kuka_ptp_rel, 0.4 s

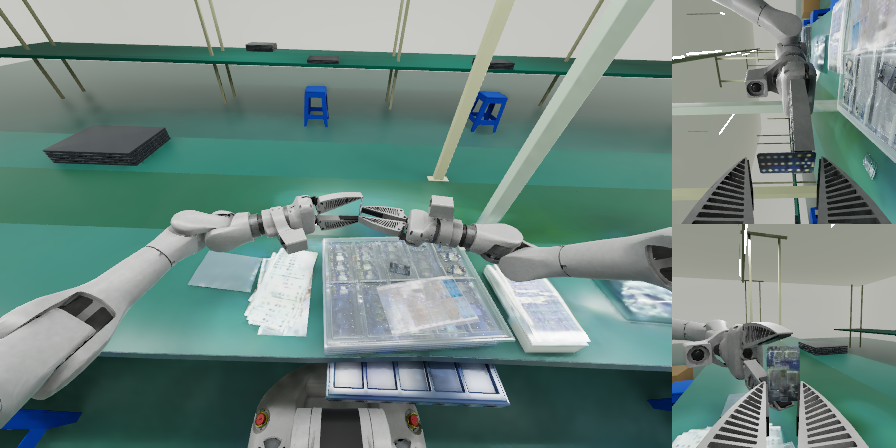R joints 21 -57 -127 -77 90 54 50, 523 -62 230, 28 96 0, 96 -28 0, 31. L joints 28 41 31 -79 57 -58 16, 526 -34 251, 28 -96 1, 2 -1 -100, 70. Base. Camera 52 25 651, 72 -1 -70, 0 -100 2

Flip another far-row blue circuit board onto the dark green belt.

R: GRIP(25.7)
L: PTP_REL {A1 -0.62, A2 -1.08, A3 0.44, A4 0.35, A5 0.22, A6 0.49, A7 -0.47}
L: GRIP(65.8)
